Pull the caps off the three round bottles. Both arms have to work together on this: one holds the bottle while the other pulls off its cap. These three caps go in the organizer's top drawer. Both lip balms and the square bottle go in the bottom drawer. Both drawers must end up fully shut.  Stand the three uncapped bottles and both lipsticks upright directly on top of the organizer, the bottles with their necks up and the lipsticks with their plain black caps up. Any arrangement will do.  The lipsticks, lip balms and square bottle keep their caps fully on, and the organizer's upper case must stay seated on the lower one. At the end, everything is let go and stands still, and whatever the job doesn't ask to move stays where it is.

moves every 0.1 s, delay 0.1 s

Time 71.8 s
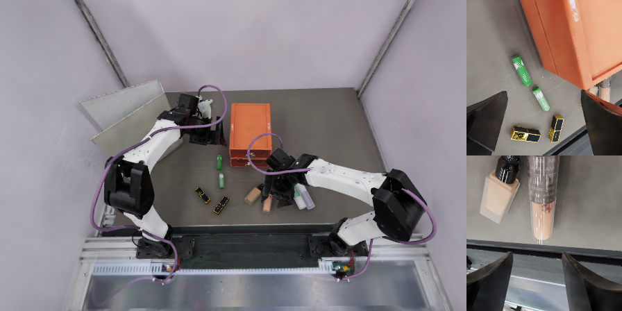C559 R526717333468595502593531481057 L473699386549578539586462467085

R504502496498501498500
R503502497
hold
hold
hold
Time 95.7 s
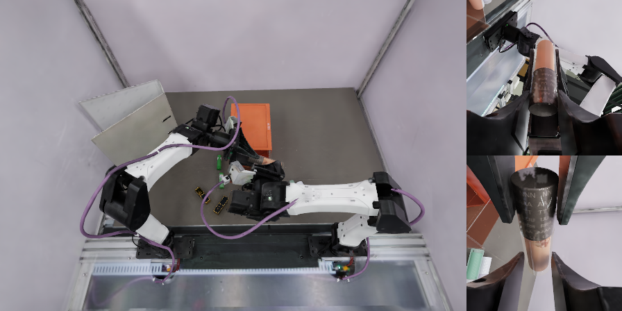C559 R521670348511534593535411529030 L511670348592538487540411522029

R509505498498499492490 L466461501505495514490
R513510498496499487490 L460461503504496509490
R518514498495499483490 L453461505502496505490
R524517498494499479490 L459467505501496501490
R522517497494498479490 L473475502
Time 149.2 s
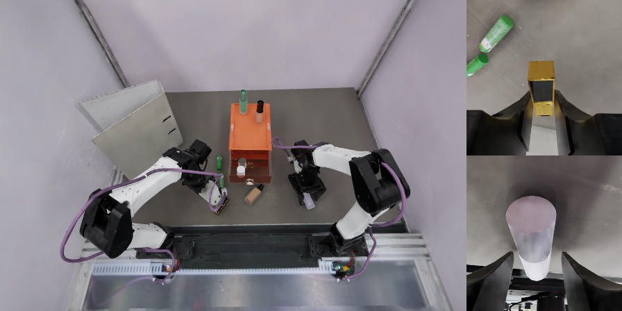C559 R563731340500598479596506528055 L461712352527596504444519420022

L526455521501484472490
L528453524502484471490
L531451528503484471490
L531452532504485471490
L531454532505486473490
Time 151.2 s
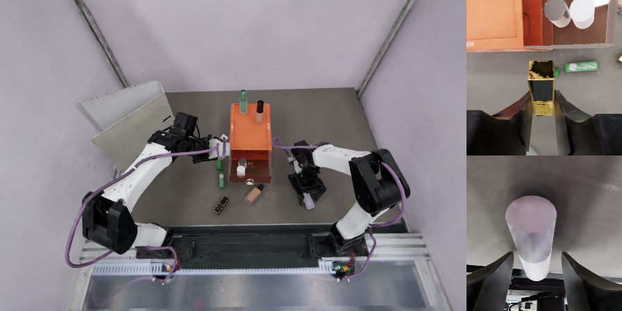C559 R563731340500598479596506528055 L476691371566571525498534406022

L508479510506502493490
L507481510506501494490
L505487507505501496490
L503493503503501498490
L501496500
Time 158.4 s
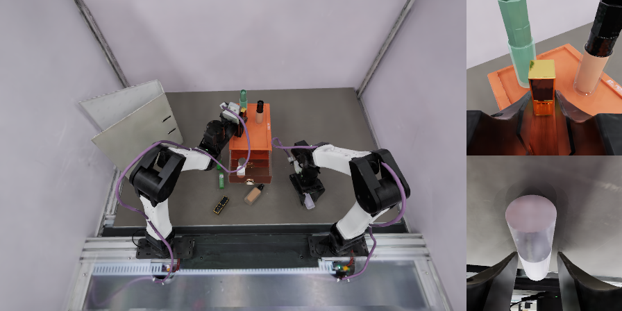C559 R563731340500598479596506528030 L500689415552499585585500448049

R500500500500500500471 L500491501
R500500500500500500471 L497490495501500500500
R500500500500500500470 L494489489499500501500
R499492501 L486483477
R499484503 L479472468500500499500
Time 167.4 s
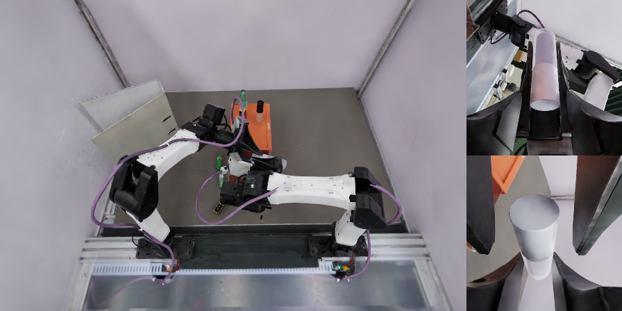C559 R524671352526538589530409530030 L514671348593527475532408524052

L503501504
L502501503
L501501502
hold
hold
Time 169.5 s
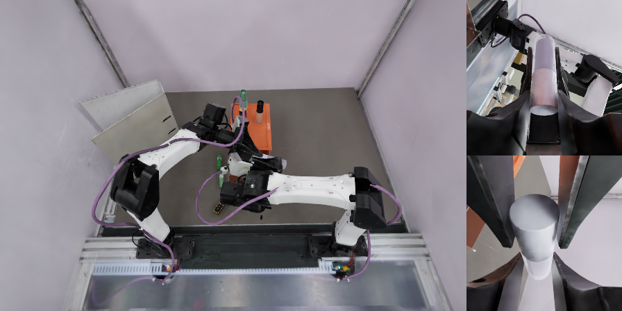C559 R524671352525538589530409530030 L515671349593527477533409524029

L500500500500500500472
L500500500500500500472
L500500499
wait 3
L492495502502499504490
L484490504504498508490
L478481504506497511490
R502502500 L473475501507496512490
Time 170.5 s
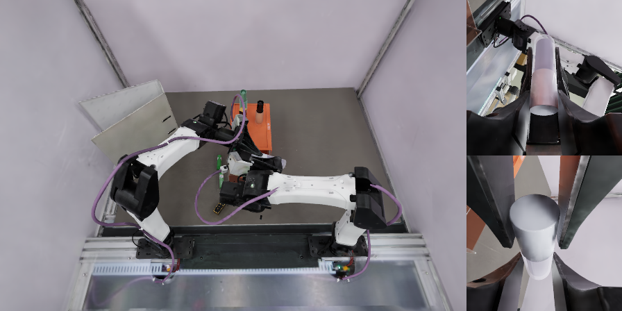C559 R523670352525536590533410527030 L514670350592531478536409522029

R505507498496500495490 L468471499507496511490
R509510497494499492490 L465465498507496510490
R513512496492499489490 L465466499505496506490
R517514495490499485490 L466469500503497503490
R522518494486500482490 L468473500500497499490
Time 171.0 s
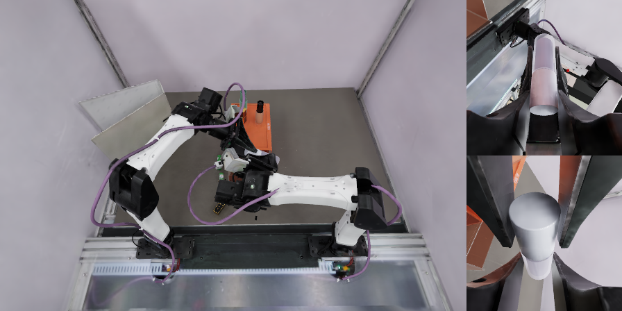C559 R517666353519530594546413518030 L507664350586547483549414513029

R524518494486500480490 L471474501499497497490
R521517494487499482490 L479478499501499497490
R517516495489499485490 L483478498502500496490
R509512496493500492490 L486479497502501495490
L488485493500502496490
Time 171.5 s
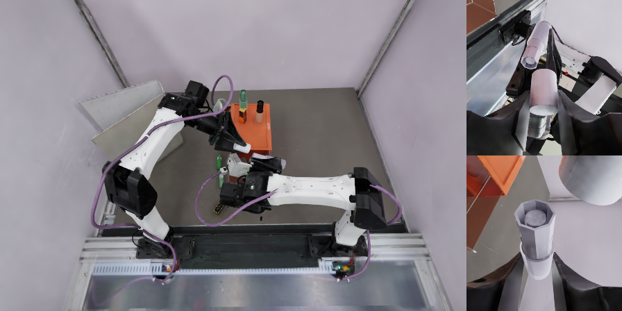C559 R524672351526538589527409532030 L500659353587548487549414514029

R498496502502501504490 L491489492498501497490
R496495503503501505490 L493490493498501497490
R495495503504501505490 L495491493499501497490
R495496503504501505490 L495491494499501497490
R495496503504500505490 L496491494499501496490
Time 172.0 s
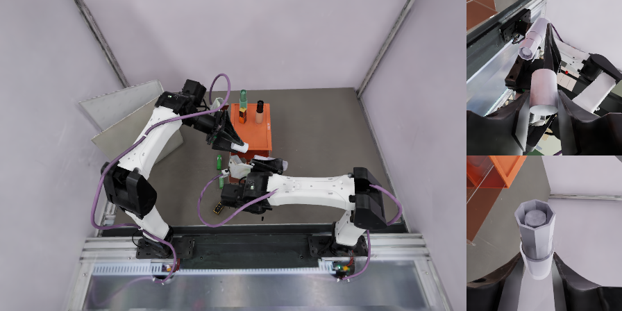C559 R524672351526539588526409532030 L499659353587548486549414515029

R496496503503500504490 L496491494499501496490
R497495502503500503490 L496491495499501497490
R499495502 L497494495
R500495501 L499497497
R501496501
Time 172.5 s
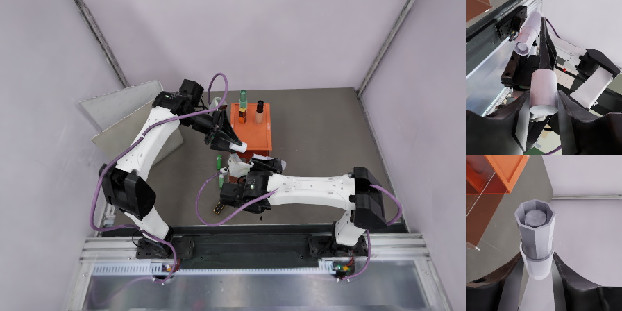C559 R523672352525539589530410531030 L497656351588545485547413515029

R501497501
R501498500
R501498500
hold
hold
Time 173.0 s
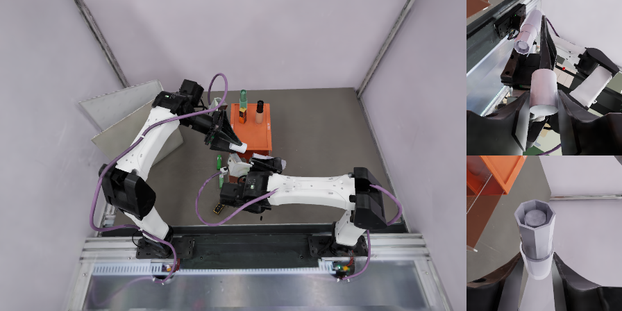C559 R523672352525537589530409530030 L497656351588545485547413515029

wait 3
R507489502500499502490
R513479505501498504490
R521468507501497507490
R526464508501497508490
R527466508500496506490
R524472511500494505490
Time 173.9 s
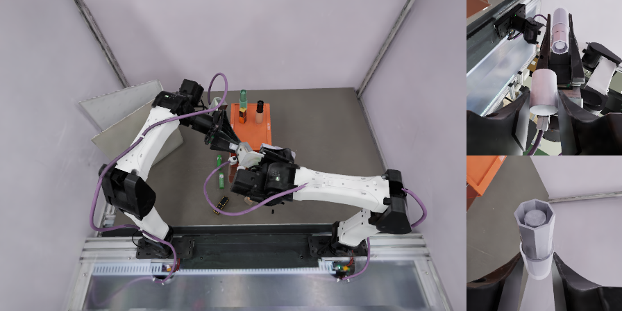C559 R532657355520537591541413527030 L497656351588545485547413515029

R521477513499493505490
R518480515498491507490
R513484521498489513490
R508491527498486517490
R499506534498484521490 L502504502501500504490
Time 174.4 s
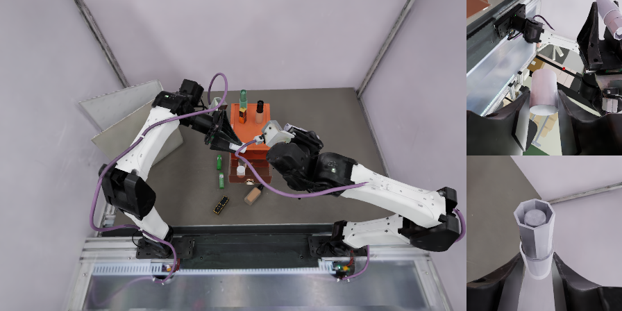C559 R546645359516535592550417523030 L497656351588545485547413515029

R488514538499483524490 L505507502503501509490
R475525542500481526490 L510513504504501517490
R467530545501481528490 L513523506504501524490
R464523534501482523490 L509525504502500521490
R463519534503483525490 L507530505502499523490
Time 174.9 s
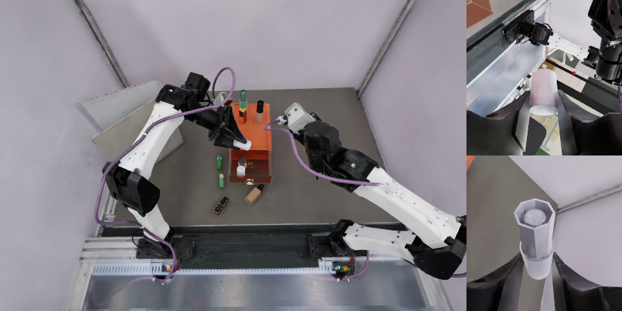C559 R555651374504539592568432526030 L502656353582556487557418506029

R461518536504485528490 L506531506503499525490
R463520532503487525490 L505525507503499522490
R467523536502490526490 L508528506504499524490
R465520538503490528490 L507532506505498526490
R468514533504490526490 L505527506504497523490
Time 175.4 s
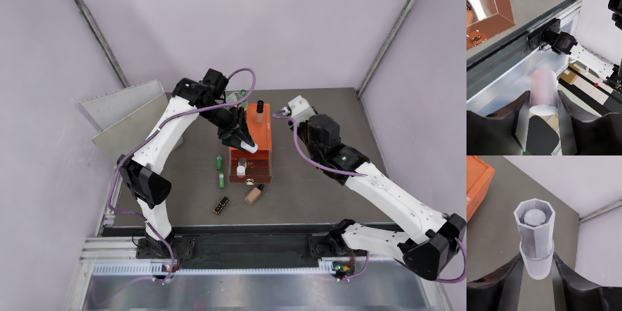C559 R551658384492537592581448528030 L505662355568573491573432500029

R470516537504492527490 L507530507507497523490
R468515538505492529490 L505533508508496525490
R469510532506492526490 L503528509507496521490
R471512535506493527490 L505532510510495522490
R471510537506494529490 L504537510512494524490
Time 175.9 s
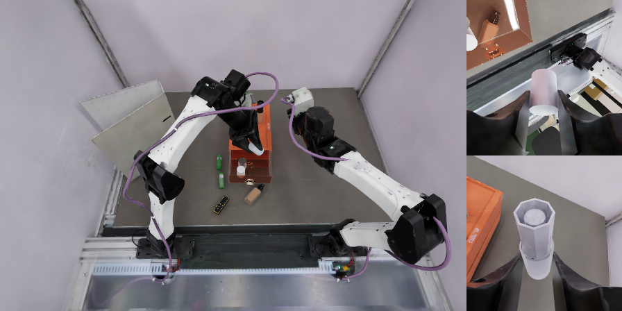C559 R549665396488535593591467524030 L510668356552585498585448492029

R473504531507494525490 L501531510510494520490
R475503533506494525490 L504538510512494520490
R475496533508494526490 L505544513514493519490
R477492532509495525490 L504543514514493517490
R478489525509494520490 L503548513512493515490
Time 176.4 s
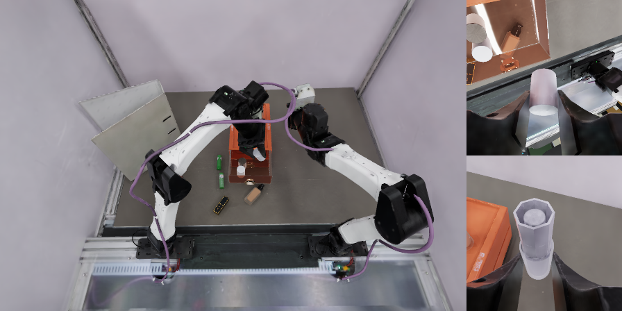C559 R548673407486532594597488519030 L512681356532594509594469489029

R477481515509492515490 L502546513512494511490
R477475509510491512490 L499536514510494507490
R479476508509491510490 L498519513509495504490
R480480507508491508490 L500500512509496500490
R481481506508491507490 L499494510508496500490
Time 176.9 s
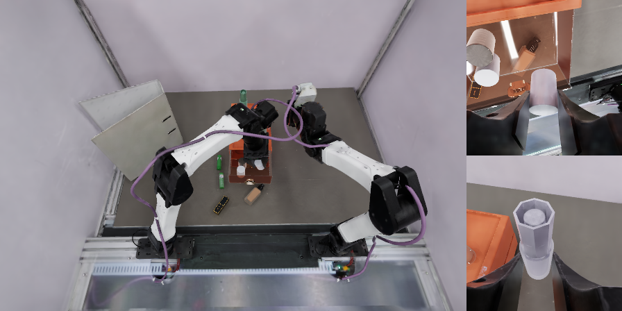C559 R547673409484529594598495518030 L513693358524596514597477489029

R483482506507492506490 L497495506506496501490
R486487505506494505490 L495507505505497501490
R490492503504495503490 L496518503504497501490
R494498502502497501490 L496521502503498501490
R497501500 L500522503
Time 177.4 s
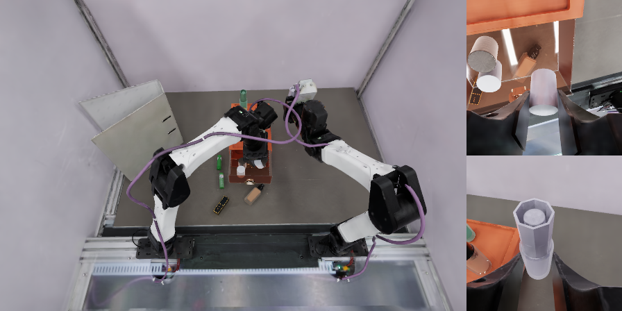C559 R543668411477521595597499524030 L512696358523596518597478491029

R500503499 L502520504
R501503499 L502518504
R501503499 L501515503
R501503499 L501511503
R501503499 L501509502
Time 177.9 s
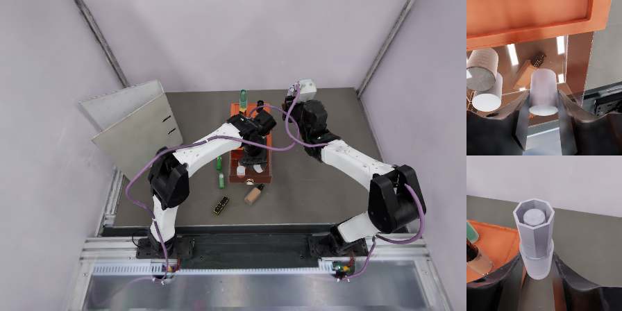C559 R542668411475521595597499525030 L512704359523596519597479491029

R501503499 L500508502
R501503499 L499508501
R501503499 L499509501
R501503499 L498508501
R501503499 L499505501
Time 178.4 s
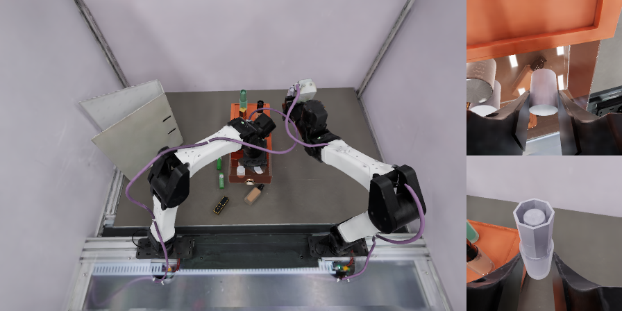C559 R542668411475521595597499525030 L513707359523595519597478491029

R501503499 L498503501
R501503499 L498502500
R501503499 L497502500
R501503499 L497502499
R501502499 L497502499
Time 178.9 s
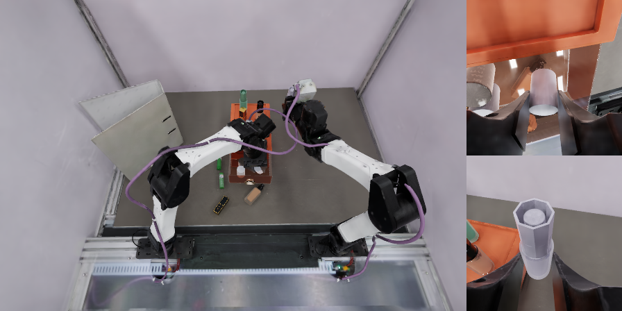C559 R542668411475521595597499525030 L513708359523595520597478491029

L498501499
hold
hold
hold
hold
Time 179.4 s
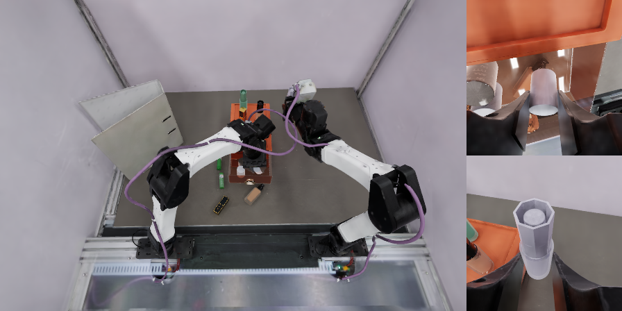C559 R542668411476521595597499525030 L512708359523595521597479491029

hold
L500500500499500500514
L500500500499500500513
L500500500499500500513
hold
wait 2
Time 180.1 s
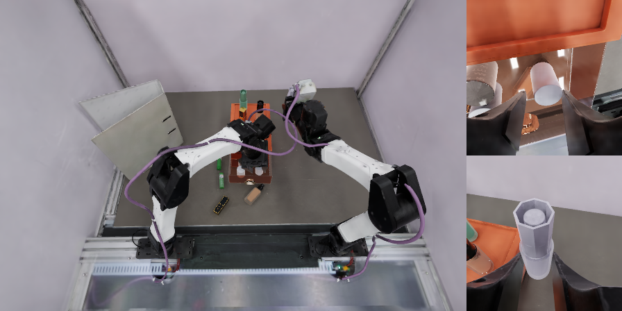C559 R543668411476521595597499525030 L512708359523595521597479491041

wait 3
L501481500
L501462500
L499445496506503499500
L494443489511505501500
L484460473516508503500
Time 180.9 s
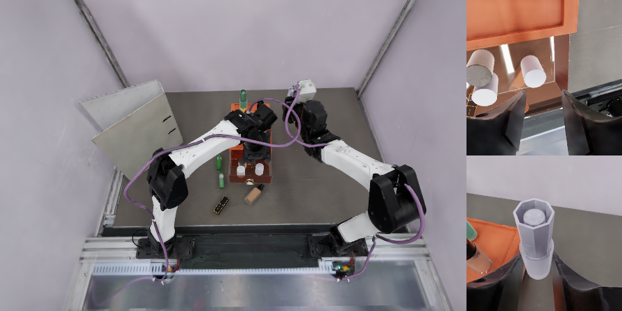C559 R543669411476522595597499525030 L514694361527593525596475490041

L480467466522510503500
L477482464526510501500
L477497468529509500500
L482513478531508498500
L487523484532507497500
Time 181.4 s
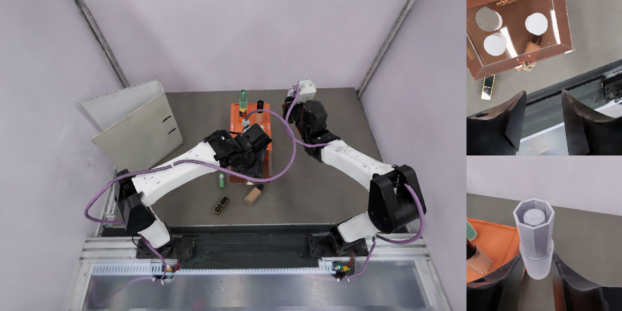C559 R543669411476522595597499525030 L504687342531585543594481470041

L496516498525504497500
L499515504526503495500
L501515506528503494500
L493528504530504495500
L493528504532506495500
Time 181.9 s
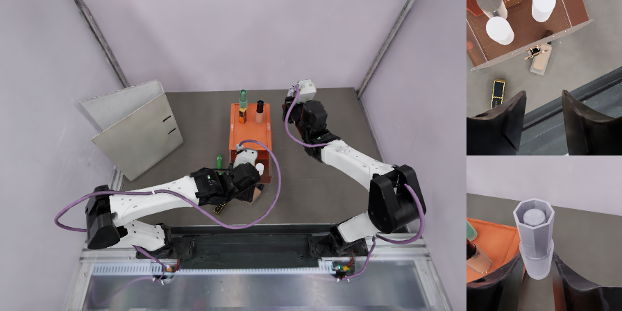C559 R543669411476522595597499525030 L499698336537571560590490457041

L498520515533505493500
L502516521533504492500
L506505529528503492500
L509496534522502492500
L510487530516500492500
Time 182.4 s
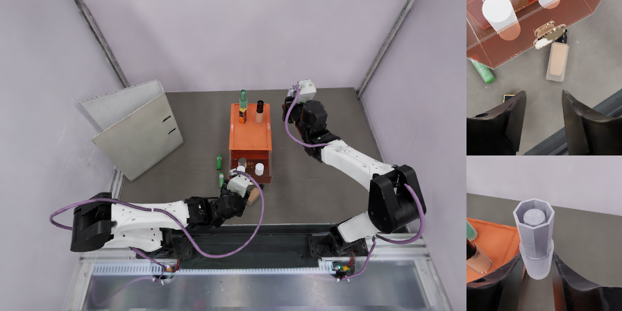C559 R543669411476522595597499525030 L496709339545551573585500447041

L508488523511499494500
L505496511507500498500
L501502506505500501500
L499506516503499502500
L499507526503499502500
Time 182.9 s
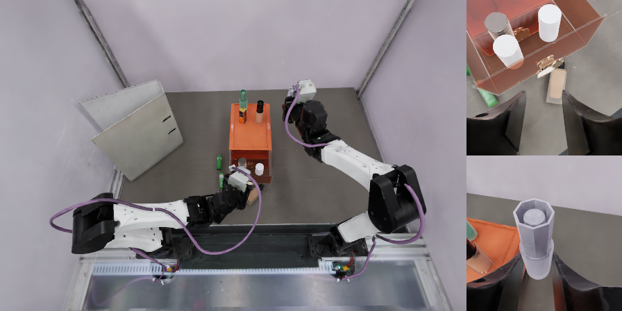C559 R543669411476522595597499525030 L499704344549542577585499447041

L499507539
L503503543
L507499531502503499500
L512493533502504498500
L516488536503505496500
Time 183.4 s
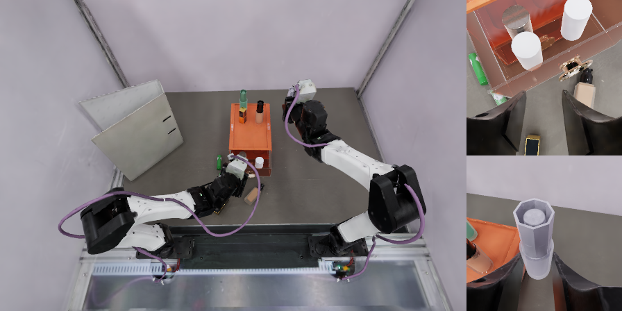C559 R543669411476522595597499525030 L495709357543545578587503451041

L516487532503504496500
L514488537503503496500
L514489538503504496500
L513489533503504496500
L511489528504503496500
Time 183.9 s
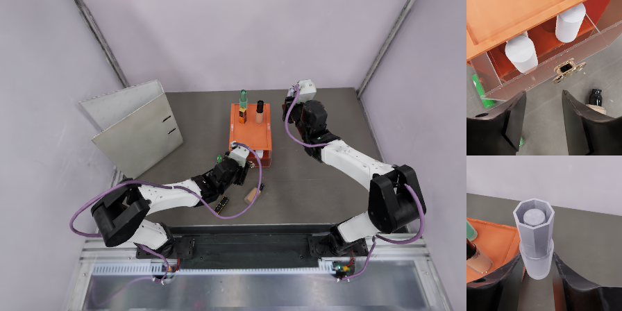C559 R543669411476522595597499525030 L497709371543546578587502451041

L511490519504504497500
L512490520503504497500
L511490525503503497500
L509490520503502497500
L509490514504502497500
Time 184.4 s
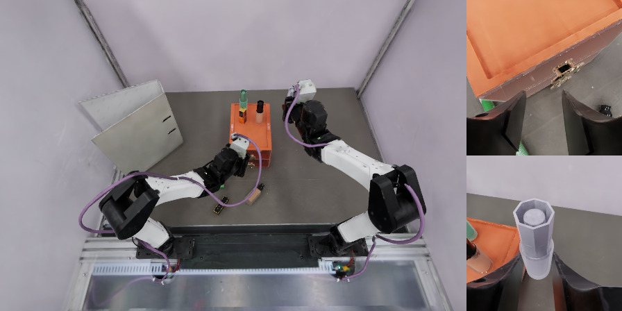C559 R543669411476522595597499525030 L498709377545546577586501449041

L508490508504502497500
L508490508504501497500
L507490501504501497500
L507490495504501497500
L506490490504501497500
L504490488504501497500
L500492486503500497500
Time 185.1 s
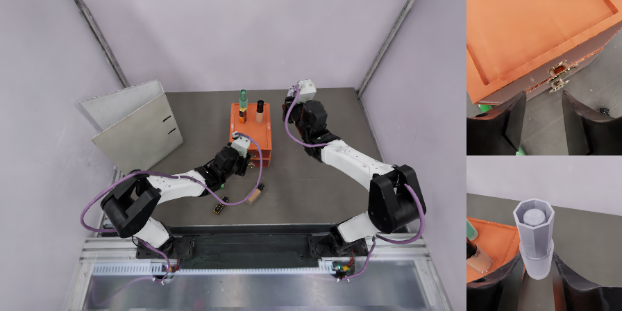C559 R543669411476522595597499525030 L500708375547544576585502447041

L498494487502499498500
L497495489502498498500
L497497489501498498500
L496499488
L496499490500497498500
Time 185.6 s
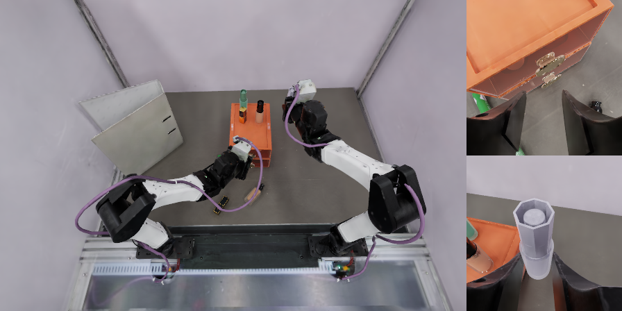C559 R543669411476522595597499525030 L500707372548543577584502446041

L497498493500497498500
L497499496
L496500497
L496500497
L496500496
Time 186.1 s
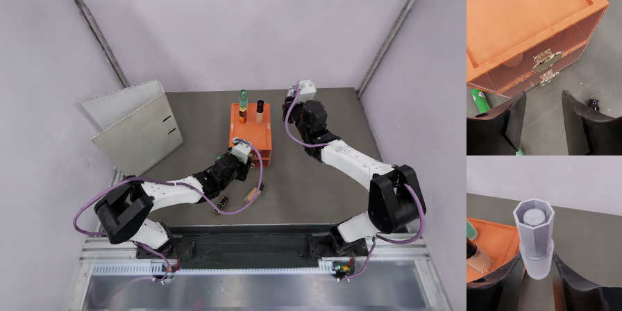C559 R543669411476522595597499525030 L500706371548542577585502447041

L497500496
L498500497
hold
hold
hold
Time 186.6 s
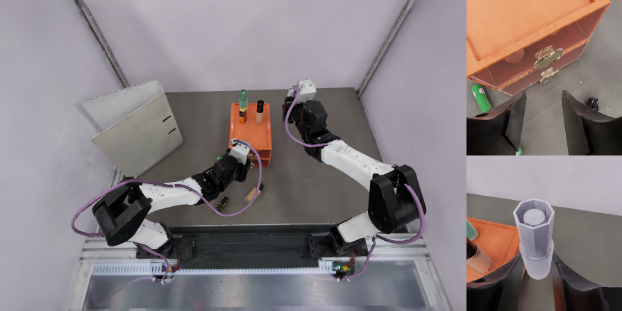C559 R543669411476522595597499525030 L499706370547542578586501449041

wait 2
L498501489497501503508
L496502477494502506508
L491505470488502510506
L486509470483502514500
L480514475479501517500
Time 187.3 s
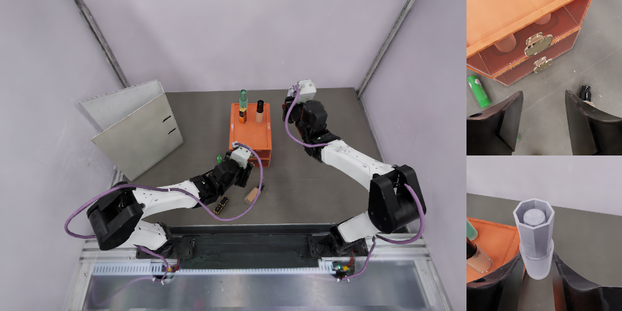C559 R543669411476522595597499525030 L498706362546549574584502446048

L480516476477501518500
L478518473475502517500
L477520471474503517500
L476522471473502517500
L475522471472502517500
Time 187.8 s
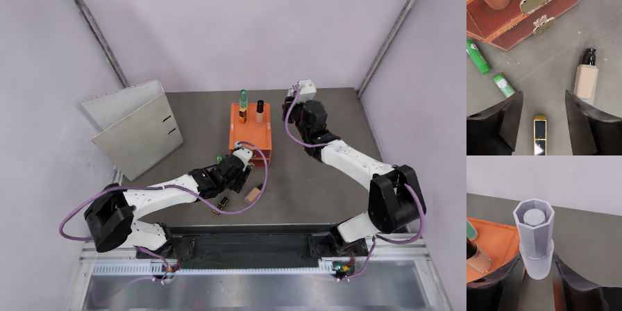C559 R543669411476522595597499525030 L492710354536572559583504445048

L475523469472502518500
L474523468471502518500
L475521467471501517500
L475518467472501517500
L480513474478500513500
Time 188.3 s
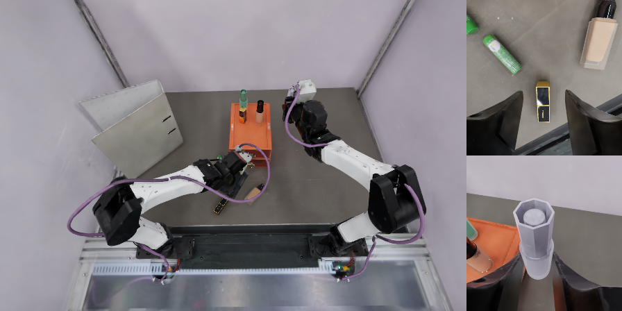C559 R543669411476522595597499525030 L484716346523589538582504443048

L482510475479500512500
L484508477481499511500
L485507479481499510500
L488506482484499508500
L488505483485499508500
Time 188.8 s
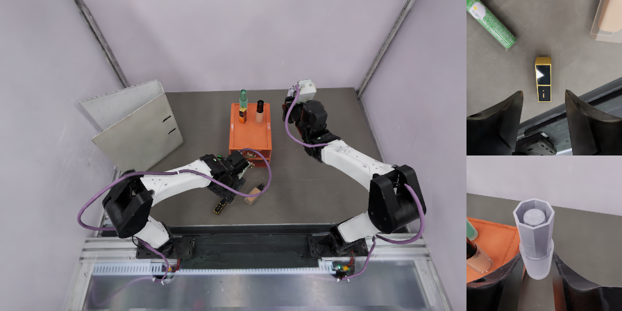C559 R543669411476522595597499525030 L479720339511597522582504442048

L490503485486499507500
L491503486486499507500
L490503486486498507500
L490503485486498507500
L490502485487498507500
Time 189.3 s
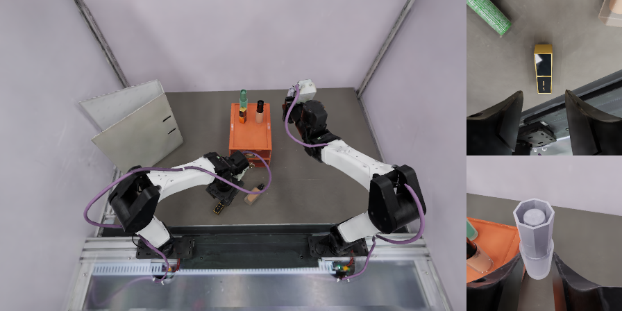C559 R543669411476522595597499525030 L476721336505599512582503443048

L493501488489499506500
L494500491491499504500
L496499492492499503500
L496498493493499503500
L496499493493499503500
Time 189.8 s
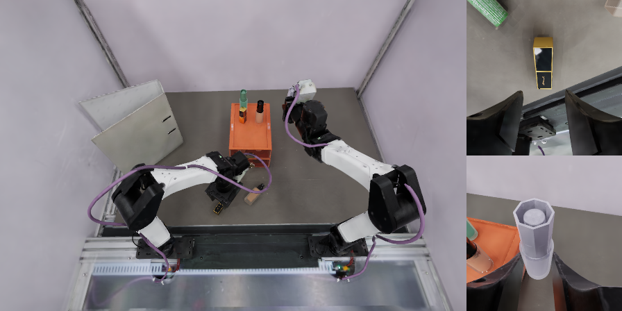C559 R543669411476522595597499525030 L475722334501600508582503443048

L496499494493499503500
L497499495494499502500
L497500495496499502500
L498499496
L499499498
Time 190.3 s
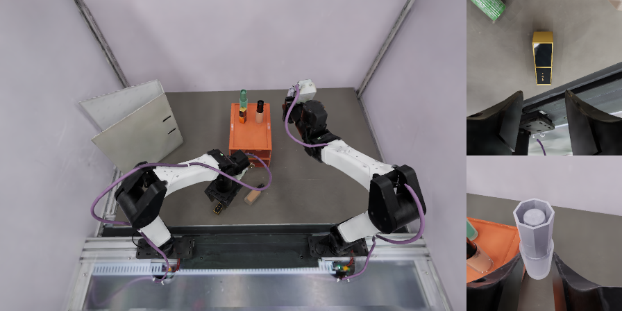C559 R543669411476522595597499525030 L474722332499600502583502444048

hold
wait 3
R496502491499499501490 L501510502500501499500
R492504481499498503490 L500520503500502500500
R483508472499498503490 L499527502
R472510467499497504490 L498532501
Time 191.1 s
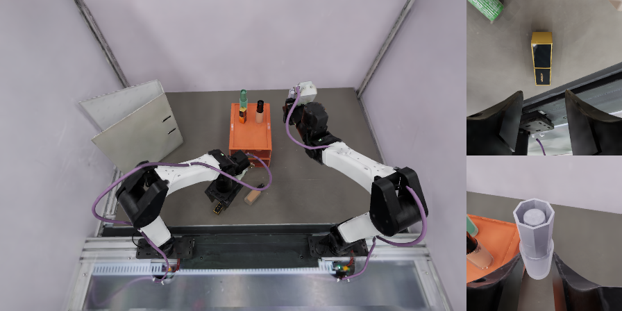C559 R542670407475522594597499526030 L475724333499600501583502444048

R470510472500497504490 L497528500
R467512479500498504490 L498523502
R467512485500500503490 L499519503502502498500
R467510489 L498517502
R462512496500499501490 L497513501
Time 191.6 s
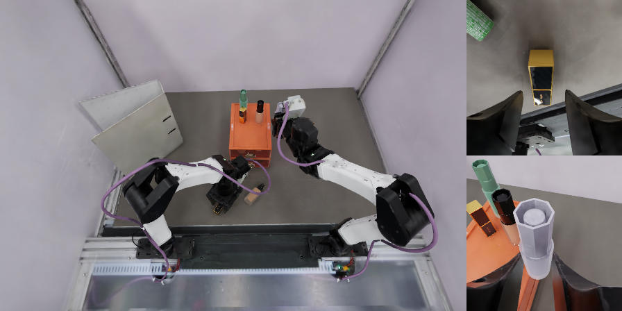C559 R528672396468521592595502532030 L475731333499600501583502444048

R463517504499499499490 L497510501
R464516508499499497490 L497507501
R473512512 L496507500
R482505514503499499490 L495506499
R491500514504500500490 L495506499
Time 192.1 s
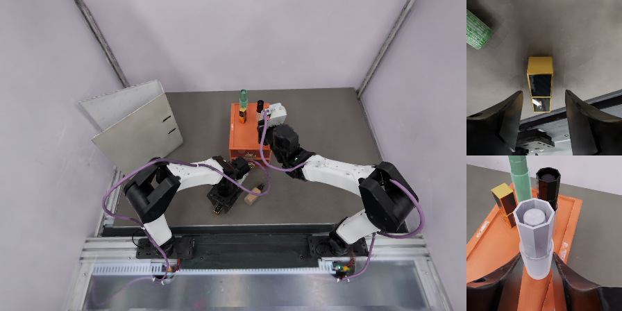C559 R518680396466525591594500535030 L475733333500600502583501444048

R495498512504500500490 L495505499
R495497509 L497504500
R495497507 L499502501
R495500506
R495507506
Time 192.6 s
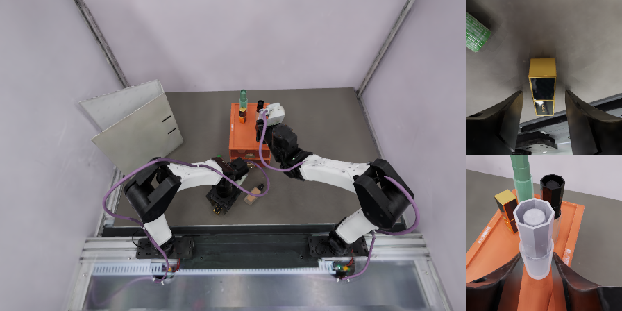C559 R517679397466522591594499535030 L474734333500600502582502442048

R496511505
R497511504
R498508503
R499509501
R500513500
